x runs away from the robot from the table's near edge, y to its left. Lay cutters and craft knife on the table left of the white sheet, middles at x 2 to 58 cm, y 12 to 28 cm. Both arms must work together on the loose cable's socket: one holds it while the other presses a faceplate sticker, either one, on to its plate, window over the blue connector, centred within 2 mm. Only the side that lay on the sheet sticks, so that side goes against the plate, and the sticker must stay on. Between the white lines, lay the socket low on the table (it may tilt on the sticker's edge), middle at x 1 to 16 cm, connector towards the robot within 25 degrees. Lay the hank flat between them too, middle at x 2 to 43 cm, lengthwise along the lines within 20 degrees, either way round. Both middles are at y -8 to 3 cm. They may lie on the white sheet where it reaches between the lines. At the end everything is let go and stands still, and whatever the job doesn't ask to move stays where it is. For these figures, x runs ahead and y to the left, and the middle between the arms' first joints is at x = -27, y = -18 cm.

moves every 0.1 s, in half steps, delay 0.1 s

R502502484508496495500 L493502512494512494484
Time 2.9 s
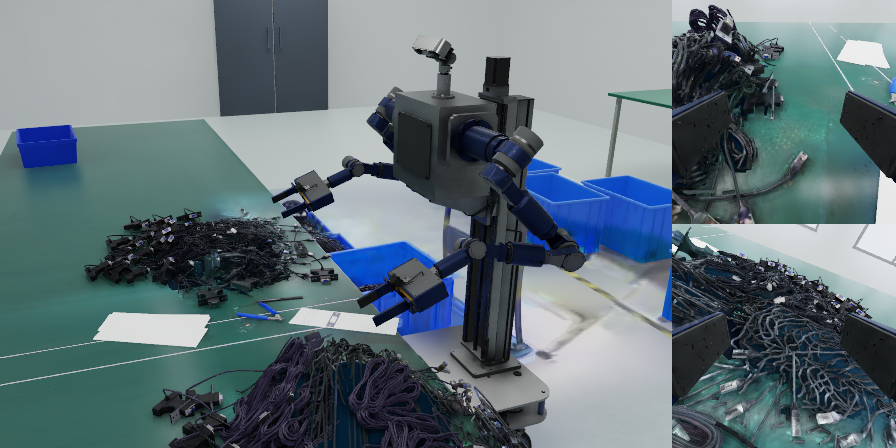C520 R450678787411535469459471586086e578663849 L518681601413539469466500594086e653664646

R503510469519490488500 L489502519486524486484
R503508463519490488500 L487504523484528486494
R504506465519490488500 L487502523484528486500
R504508465522490487500 L487502523484526486500
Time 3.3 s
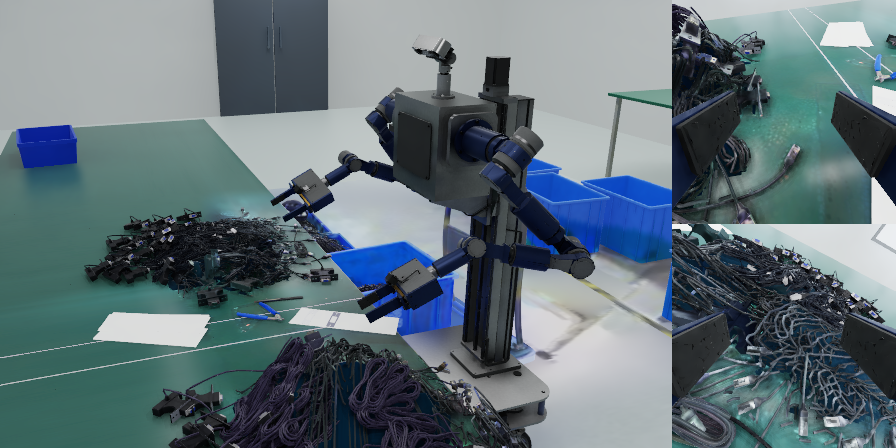C520 R451679780417545468450465580086e570667846 L516683606413546480483510598072e653663631

R504508465521490488500e442532449 L486502522484526486500
R507508464519490488500e445528446 L486502522484526486500e471476392
R507508464517490487500 L486502522484528486500e465470390
R506508466519490488500 L486502521484528486500
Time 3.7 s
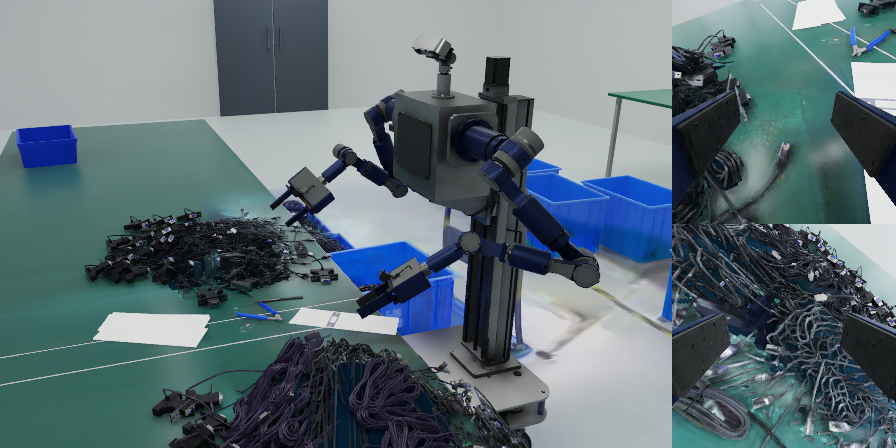C520 R453681772424558469440459569086e557674836 L513685612416554493505521598072e648659610

R506508466519490488500 L486502521484528486500
R508508465519490488500 L486502521484528486500
R510508465520490486500 L486502522483528488500
R512510466520490486500 L484500522483526488500
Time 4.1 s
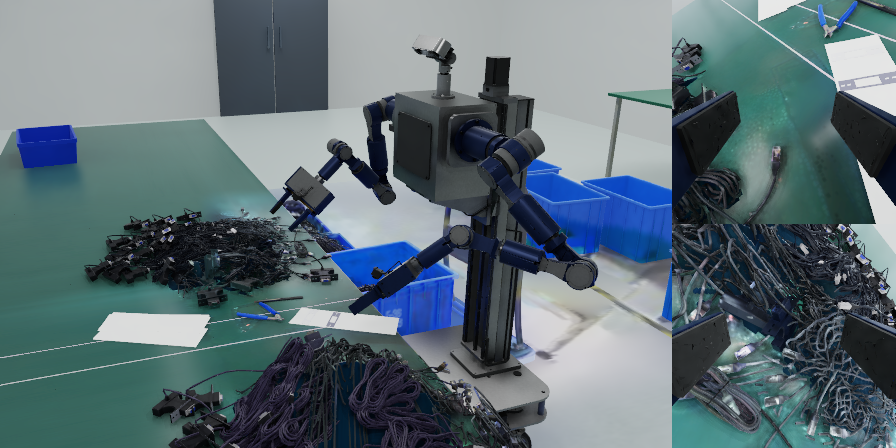C520 R455682764433569472431456557086e544676824 L511686618423563504528528592072e638652591

R510508465519490488500 L484500520484526486500
R512510466519490488500 L484500520483526488500e425452437
R514510467519490488500 L484500520485526488500
R514510467519490488500 L483500517486528486500
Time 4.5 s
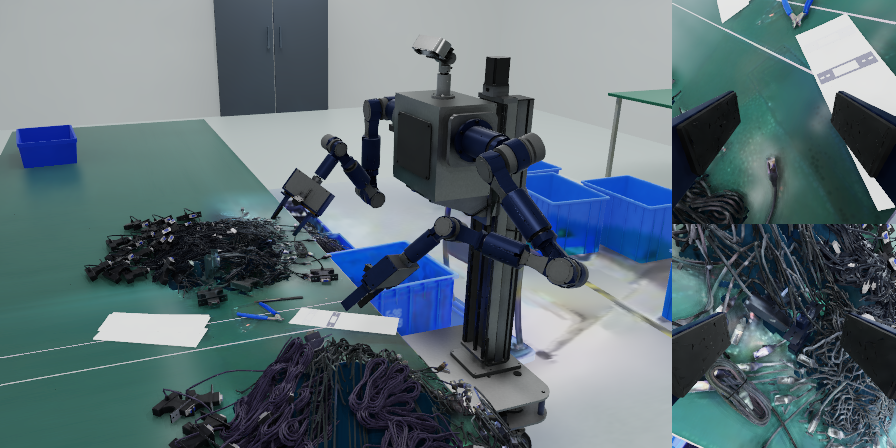C520 R458684756442579478422455544086e533675811 L509688625432573512550533580072e622645578

R513510469519490488500 L482500519483528488500
R517510470520490486500e454480458 L480498520485526488500
R518512468520490486500e457478459 L480498520485526488500
R518512468521490488500 L482498521485526488500
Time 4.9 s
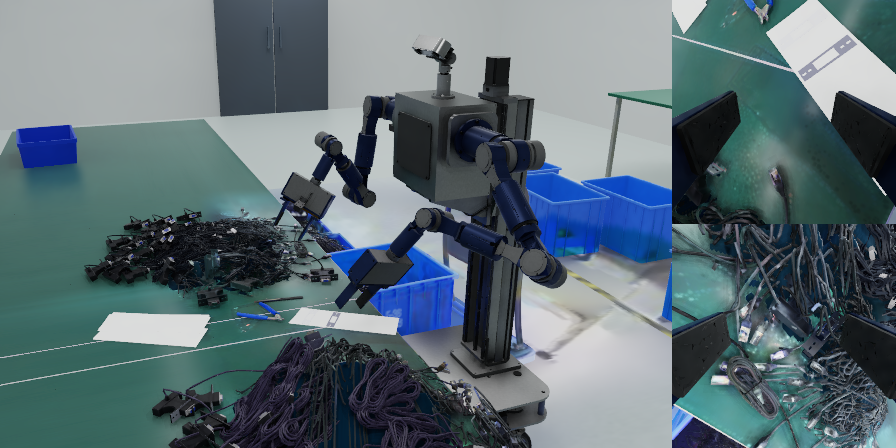C520 R461686750451586485416457533086e524672802 L507690629443581516567534566072e608639572

R520512469521490488500 L481498523486526486500
R521512471520490486500 L482500521486526486500
R523512472520490486500 L481500523487528489500e433520531
R523512472519490488500 L481500523487528489500e436530541
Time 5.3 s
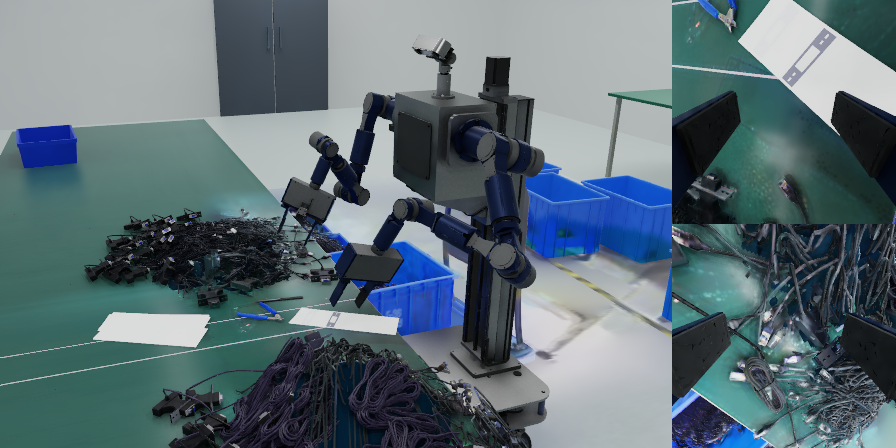C520 R466689742461592496409462518086e518667791 L504692635458589518584531544072e590637573

R523514472519490488500 L483502524488526487500
R524514475519490488500 L483504524486526486500
R526514475520490486500 L482504521485526488500e434516548
R526514475520490486500 L481502523487526489500e438526559
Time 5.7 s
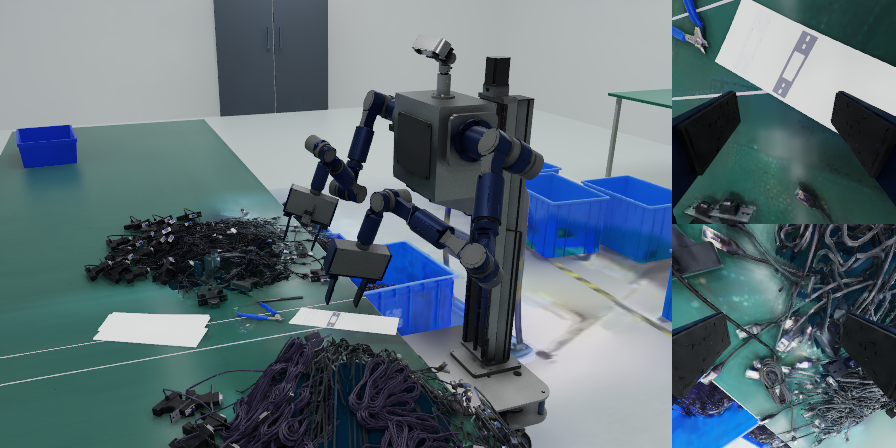C520 R471692736470595507405470505086e515662782 L502694640472595515595524522072e575640581

R526512475519490488500 L484506526488526487500
R528512476519490488500 L483508524486526486500
R530514477520488486500 L483506524486526486500e442508560
R530514477520488486500 L485510518486526486500e452518568
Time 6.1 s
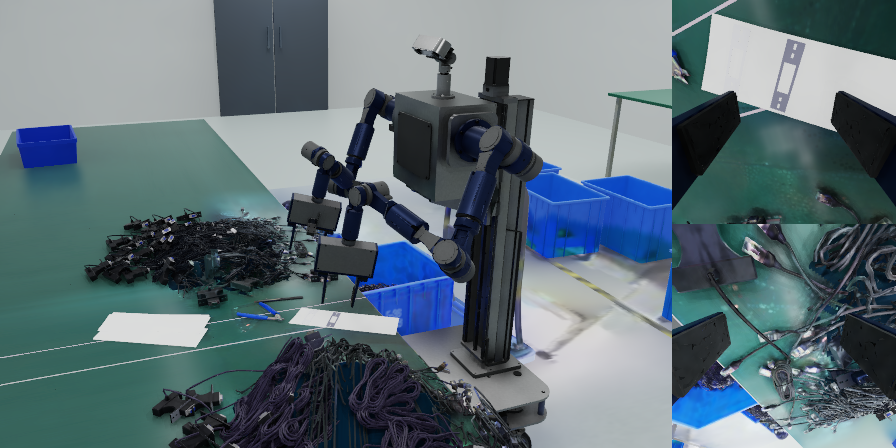C520 R477694730478596519402479494086e514656773 L500697645486599510599514500072e563642592

R531514479520490486500 L486512522488526487500
R528512480519492490500 L489514517490524488500
R524510485516492491500 L492514505489520490500e475510551
R519508488512494491500 L492512504492516493500e485522552
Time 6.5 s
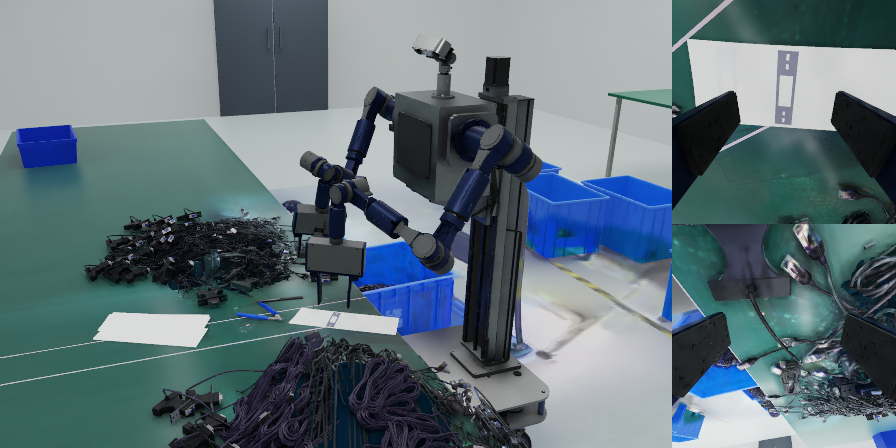C520 R483697726485594531402490484086e515650764 L498700649497600502598503479072e554643603

R510506495506496496500 L494506504497506497500
R508504496506496496500 L496504501
R510506495508498495500 L496506499
R510506495506498496500 L496506499e508524524
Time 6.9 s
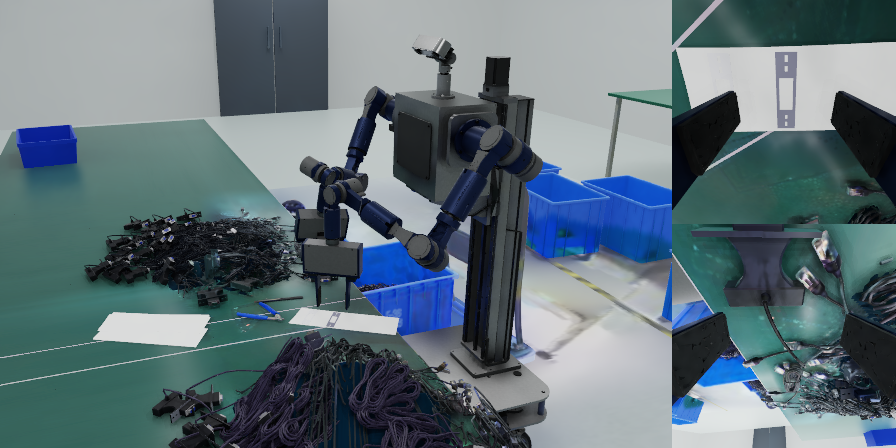C520 R486698724488593536402495480086e515646761 L498702650500600500597499474072e552645609

R510504497505496498500 L497506497e509528527
R509504499505498498500 L498506499
R507504498506498496500 L496504499
R508504496506498496500 L496504499
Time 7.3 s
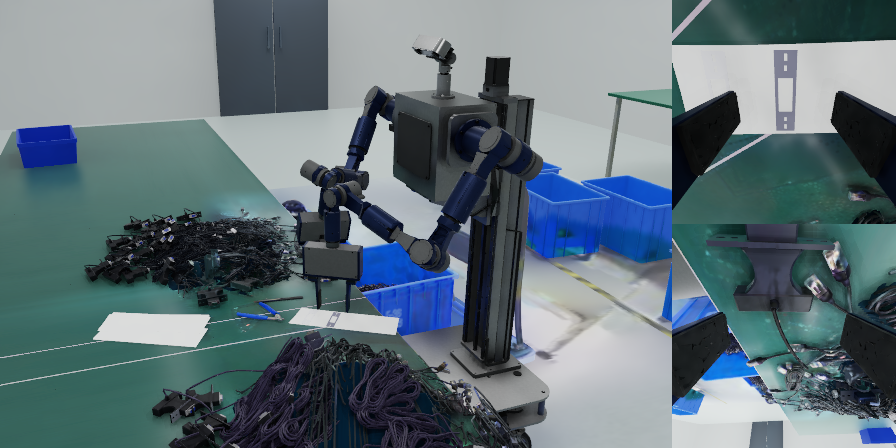C520 R487699723489591539402498478086e516644758 L498704649501600499597499475072e554649612

R507504498 L497502497e505512517
R504502501 L495500496e503512516
L496500499
L497498497
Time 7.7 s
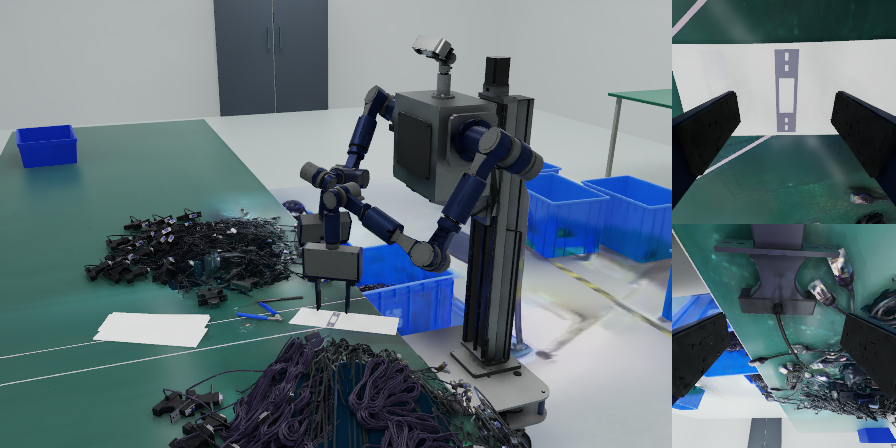C520 R488699722490591540403499477086e516643757 L498705649500600500597500475072e554651614

L497498497
L497498497
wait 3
R504518506500504500500 L502512501500500500461
R507532509500506500500 L504524501500500500461
R509530510501506498500 L504524499500498500484
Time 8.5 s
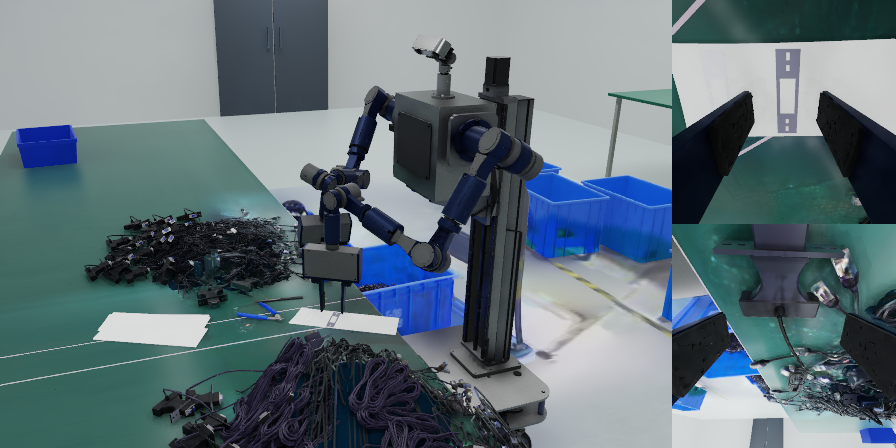C520 R489701723491591540402499479086e517643757 L498706650500600500597500475043e555651614

R504524506 L503520499
R501522503 L500516500e509516516
R500518500 L500514500e508516520
R500514500 L501512503
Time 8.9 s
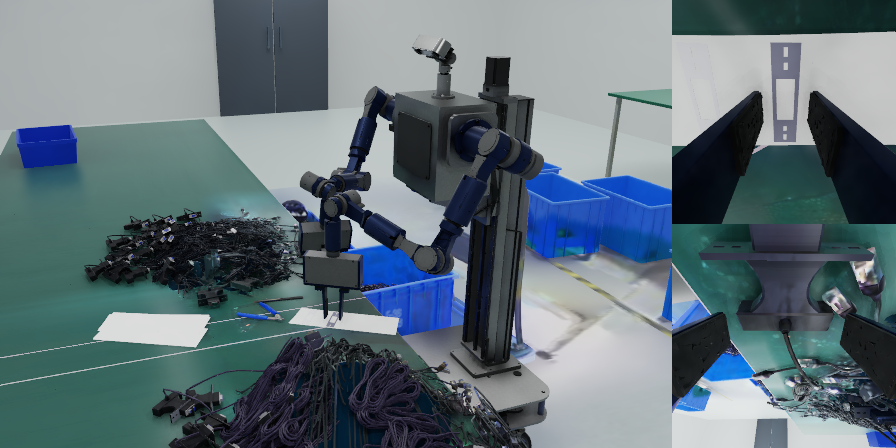C520 R490706724492591541402500481086e518645758 L498710649500600499597500475034e557654615

R500510500 L501508503
R500510500 L500506500
R500510500 L500508500
R502506501 L500506500
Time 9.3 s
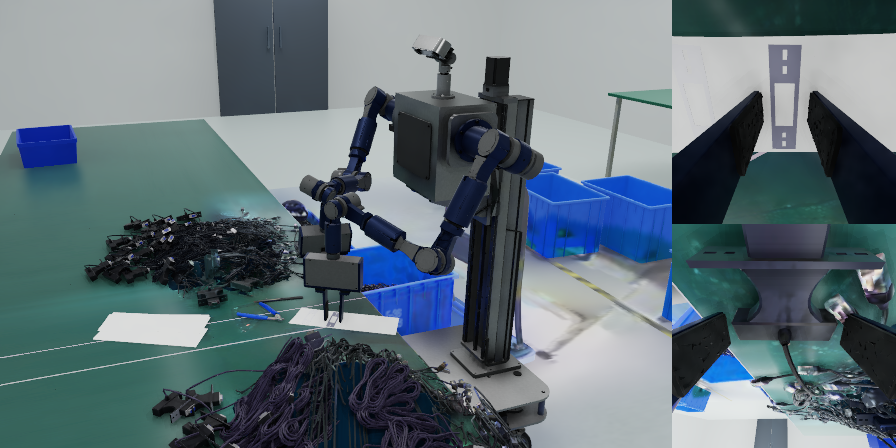C520 R490708723492591541402500481086e518645758 L498712649500600499597500476034e558655617

R502504501 L500506500
R500506500 L500508500e504510512
R498504499 L500504500e504508512
hold
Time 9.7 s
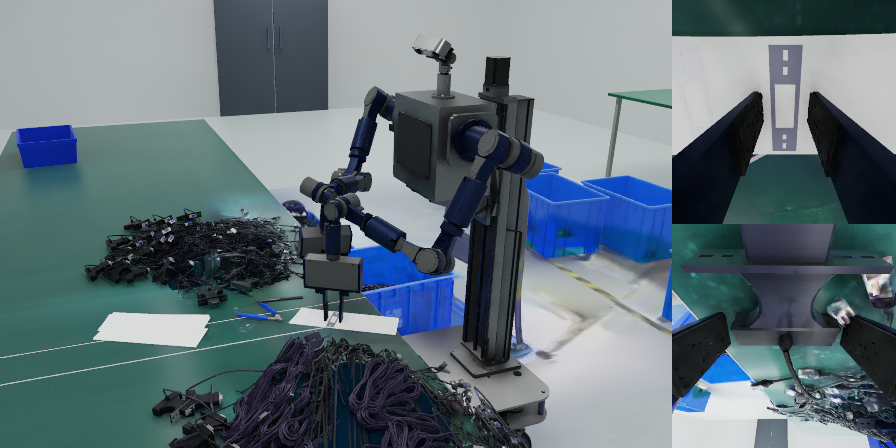C520 R490710724492591541402500481086e518646758 L498712649500600499597500476034e558656618

hold
hold
R500500500499502502469 L499502502500502500484
R500500500500502500469 L499502502500500500484
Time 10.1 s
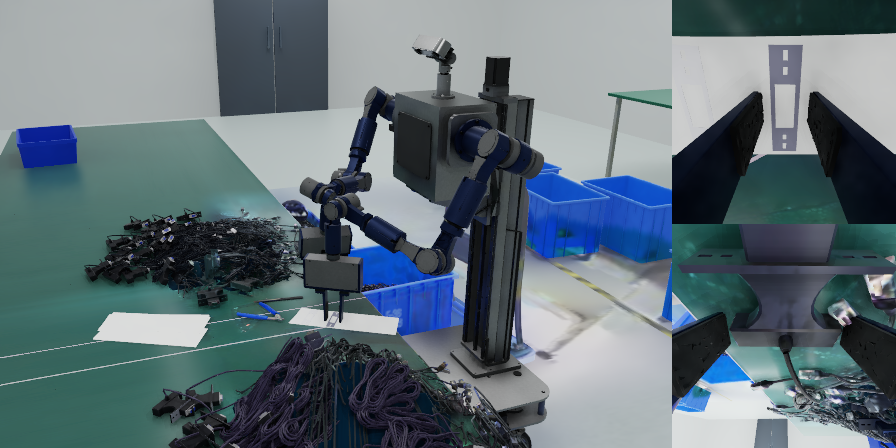C520 R490710724492591541402500482080e518646758 L498712649500600499597500475029e558656618

R500500500500500500482 L500502500500500500493
R500500500500500500482
R500500500500500500482
hold
R500490500 L501488498500500500506
R500478500 L500476500
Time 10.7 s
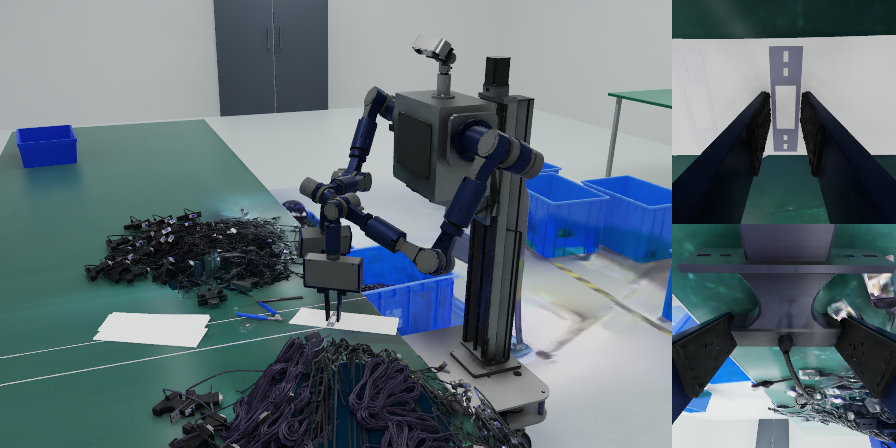C520 R490710724492591541402500482074e518645758 L498712650500600499597500475022e558656618

R492462493 L500448500
R483448483 L500424500
R490468488 L499454502
R497492497 L499490502
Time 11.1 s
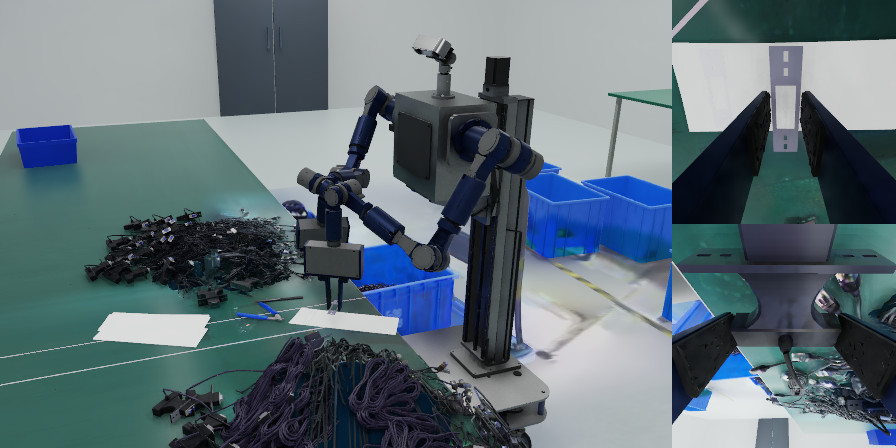C520 R487702722492591541402499482074e516642756 L498702649500600499597500475022e555653618

L500500500
hold
hold
L499498502500498500500e499500502
L497494509504490499500e500502506
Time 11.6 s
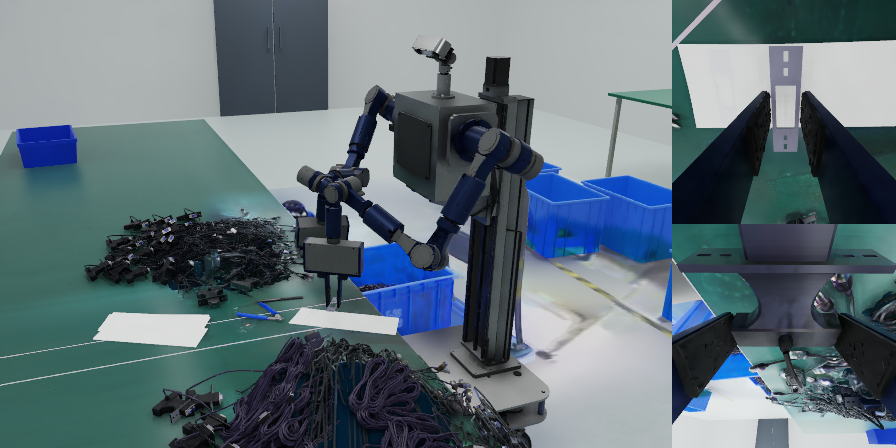C520 R487701721492591541402499482074e516641756 L498701649500600499597500476022e555653618

L496490518510480502500e502506513
L493484525515470501500e503510520
L493482531517462500500e503510527
L492478535520454499500e504512531
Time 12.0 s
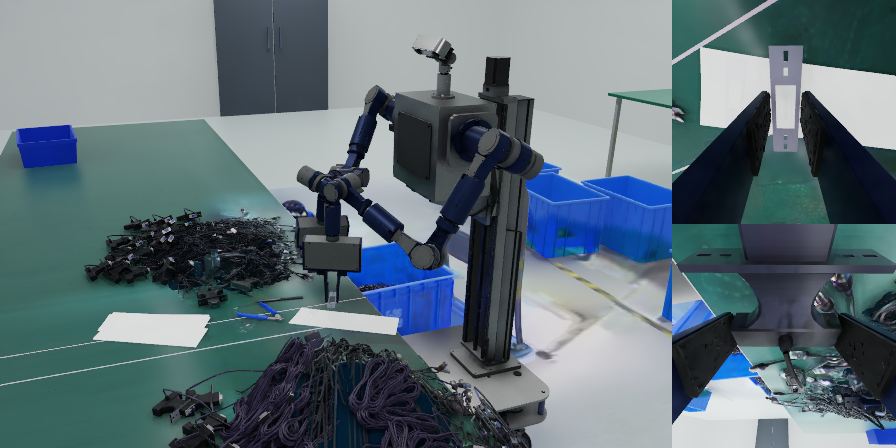C520 R487701721492591541402499482074e516641756 L497699652499600506599502490022e555654621

L491474537525448496500e506514536
L490472539527442495500e507516541
L493474538529438491500e508516543
L495474537531438486500e509514546
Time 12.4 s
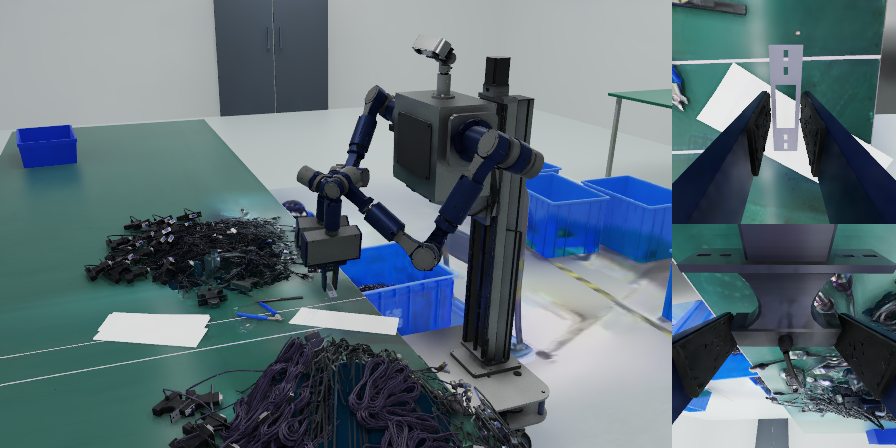C520 R487701721492591541402499482074e516641756 L495693661495597525593496535022e556657629

L499474533534436482500e510512548
L500476530533434480500e512512549
L503480527532436475500e511510551
L504482525534438472500e512506549
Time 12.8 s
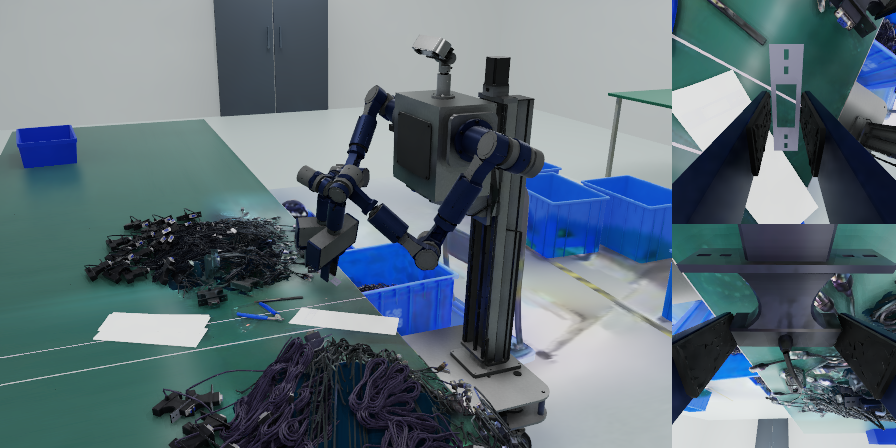C520 R487701721492591541402499482074e516641756 L494687668491589544563471572022e558660639

L505486521534442472500e511506546
L508488518532446471500e512504545
L509490516528450470500e510502542
L510494512525458473500e509500535
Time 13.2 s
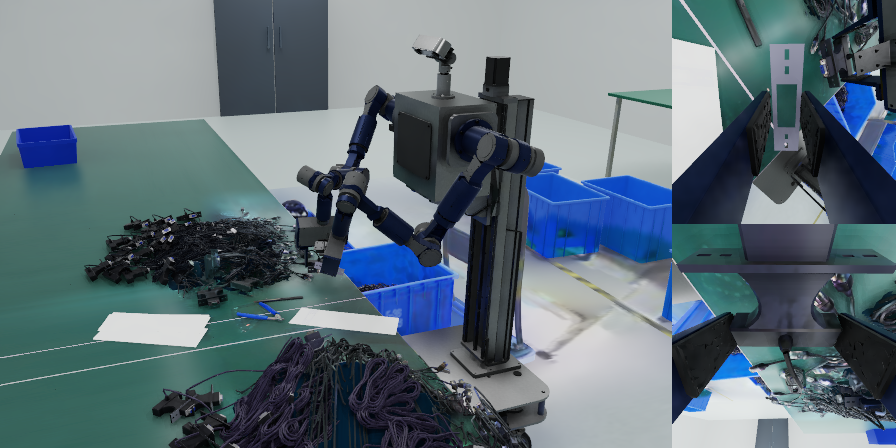C520 R487701721492591541402499482074e516641756 L495684671486579560518443580022e561661649

L509496510521464476500e510500531
L507498509518472479500e508498526
L506498506514480486500e504498518
L505498504507488492500e504500512
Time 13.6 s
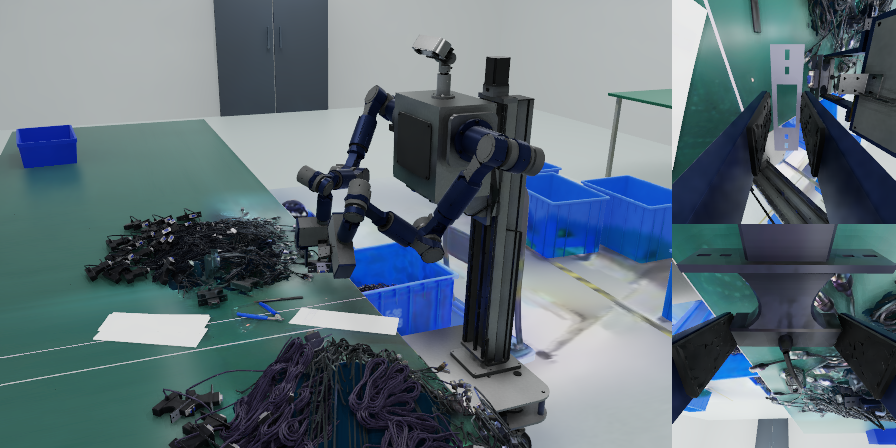C520 R487701721492591541402499482074e516641756 L497683673483572567488431571022e562661655

Le501500504
hold
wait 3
R507504488494498498490e504504499
R524512456479494488490e518514502
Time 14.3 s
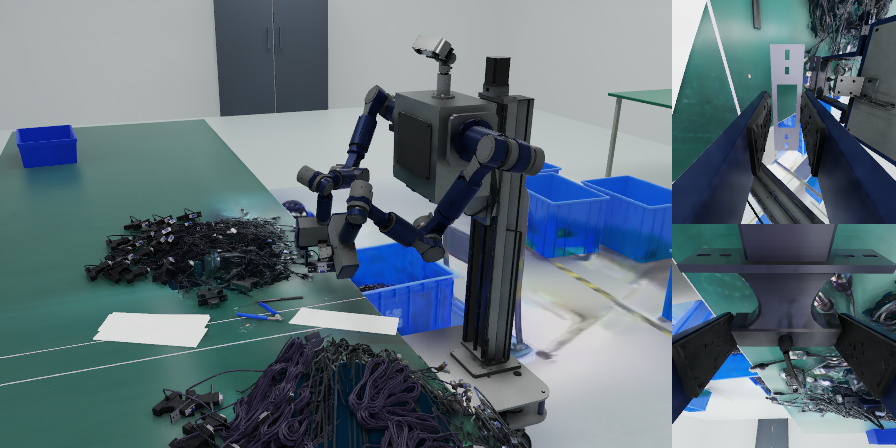C520 R488701721492591540402500482074e517642756 L497683674482571568484429569022e563661657

R541516417459490479490e533526503
R546510395442490477490e546534508
R539498393435492481490e554540511
R520484403437498486490e556534510
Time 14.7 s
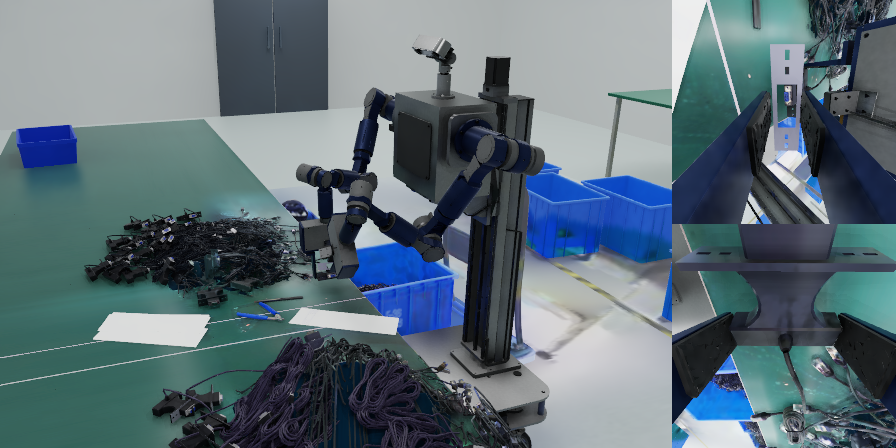C520 R495703703504600507404506473074e524647757 L497683674482571568484429569022e563661657

R502474424445504493490e551526506
R490474452458506498490e542520507
R489484477477504500490e524510504
R496494494492502499490e510504502
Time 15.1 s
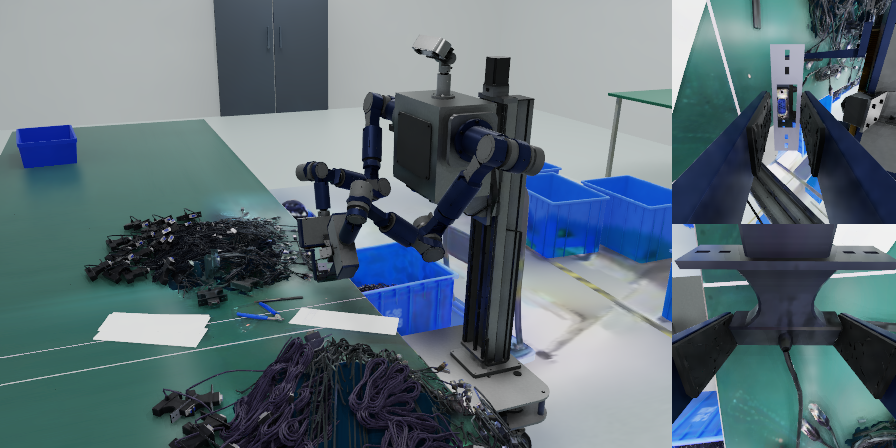C520 R496699690508596472404501473074e533652758 L497683674482571568484429569022e563661657

R501500498
hold
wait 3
L501504504
L500508506
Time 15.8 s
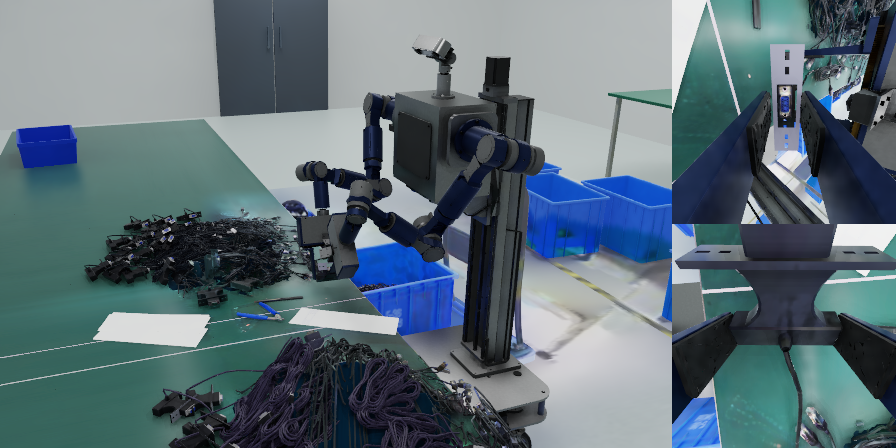C520 R495698689508594468403500474074e534653758 L497683674483571568484429569022e563661657

L500508506
L500506506501502498500
L502506507
L500506506
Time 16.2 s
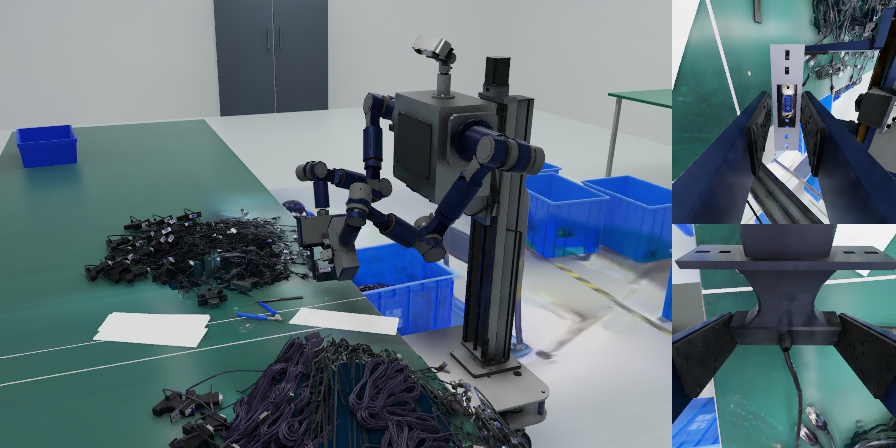C520 R495698689508594468403500474074e534653758 L498685675484571569483430569022e564661657

L501504504
hold
hold
hold
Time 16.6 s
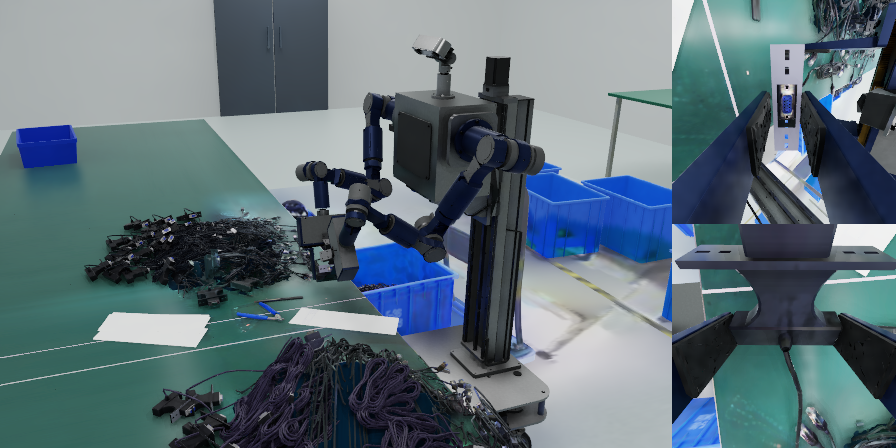C520 R495698689508594468403500474074e534653758 L498686676484571569483429569022e564662658

L497502501
L496502505
L497508509
L495514513
L497514514
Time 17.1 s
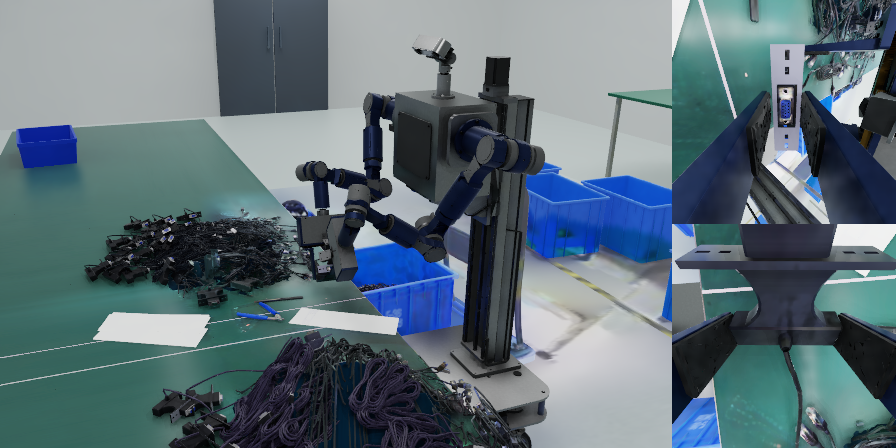C520 R495698688508594468403500474074e534653758 L497687677484571569483429569022e565662658

L498510512
L497508508
L499504504
L499504504
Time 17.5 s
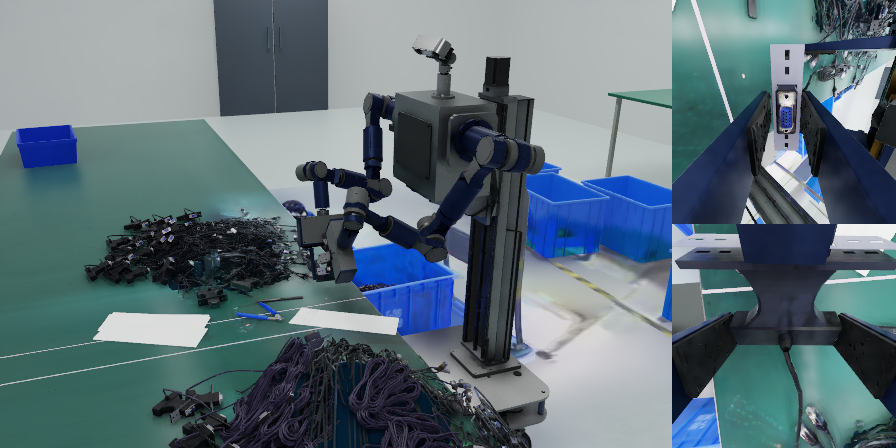C520 R495698688508594468403500474074e534653758 L496689679484571569483429569022e566662659

L499506508
L499508508
L497508508
L499504504
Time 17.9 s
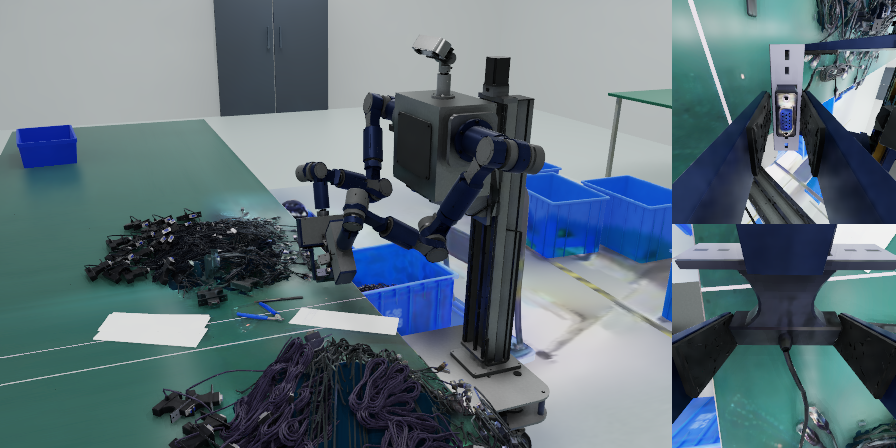C520 R495699689508595469403500475074e534653759 L496690680484571568483430569022e566663660

hold
hold
hold
hold
L499500502500500500514
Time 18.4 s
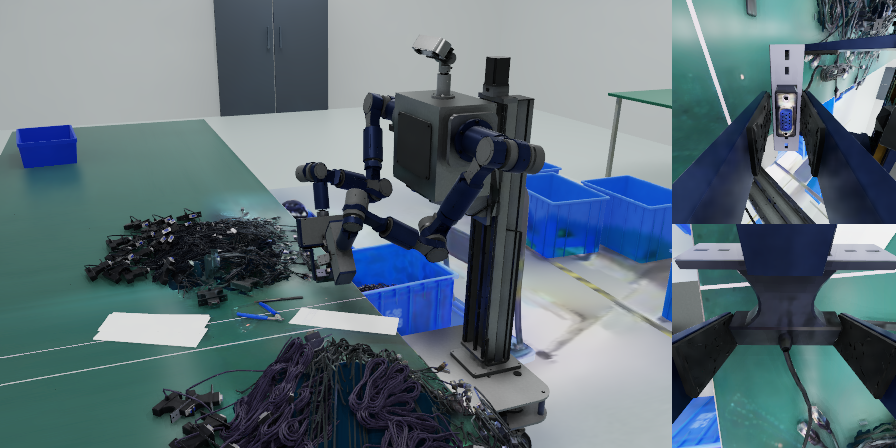C520 R495699689508595469403500475074e534653759 L496691680484571568483430569022e566663660

L499500502500500500511
hold
hold
hold
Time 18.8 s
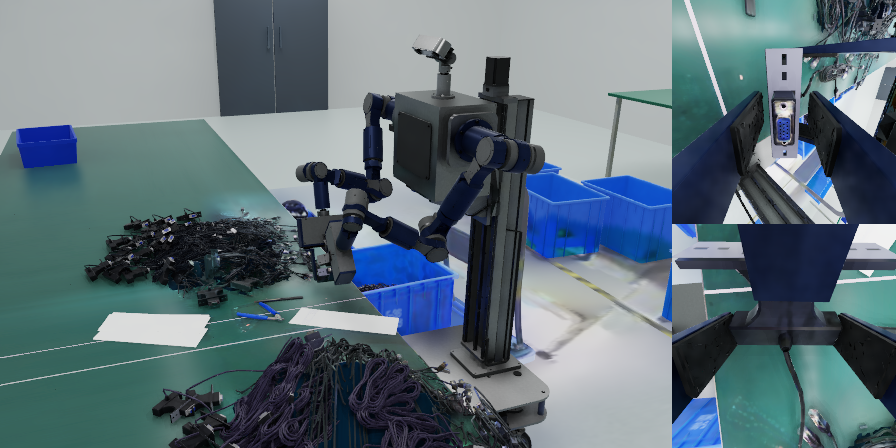C520 R496698688509594468403500474074e535653759 L496691681484571568483430569033e566662660

hold
L506476477
L513452453
L511450453
L509456458
L504476476
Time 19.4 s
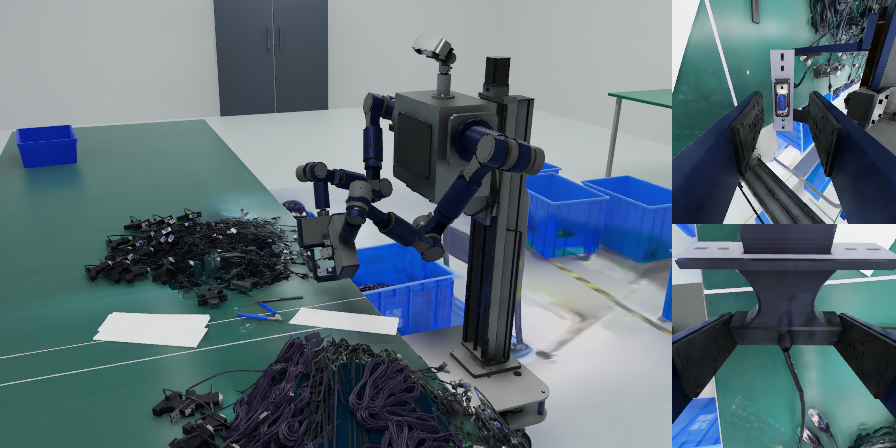C520 R496698689509594468403500474074e535653759 L498682673484571569483429569033e563661657

L500494494
hold
hold
L492502499497500501500e499500497
L467510497492502505500e495498490
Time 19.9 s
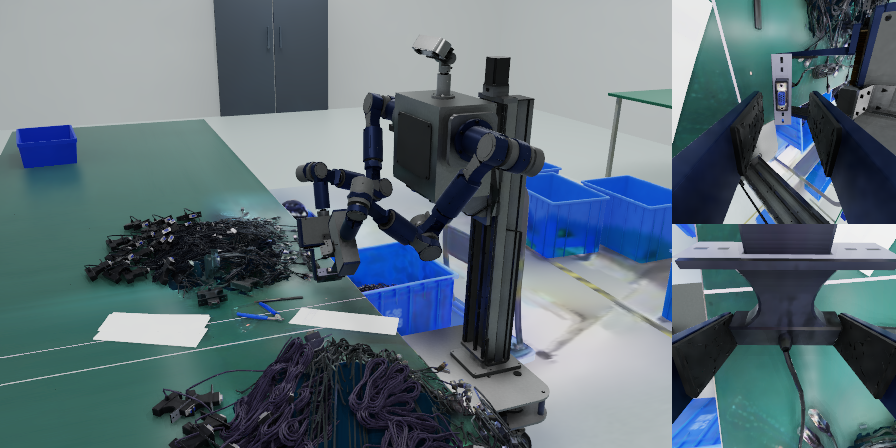C520 R496698689509594468403500474074e535653759 L498680671484571569484429569033e561660655

L439520493483504513500e491498478
L415530488474506520500e488498468
L401540481468510525500e485494460
L391548471460512528500e482492455
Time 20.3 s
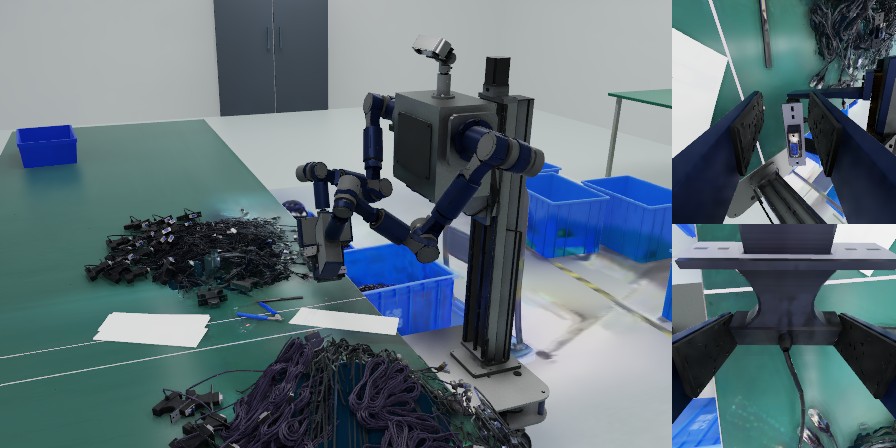C520 R496698689509594468403500474074e535653759 L484685670478578558494439579033e559659650

L388552462455514531500e481490453
L393552455453518530500e481486453
L401548451453518530500e482484455
L413542452456520527500e486486461
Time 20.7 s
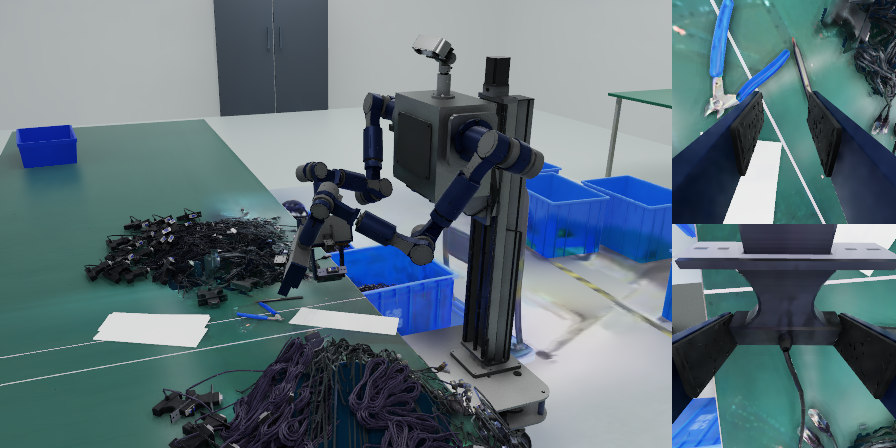C520 R496698689509594468403500474074e535653759 L460697662464587534516470594033e555657640

L432534454460518522500e486486467
L450522463469514516500e492490476
L470510478483510511500e495494485
L490504492494504504500e498498493
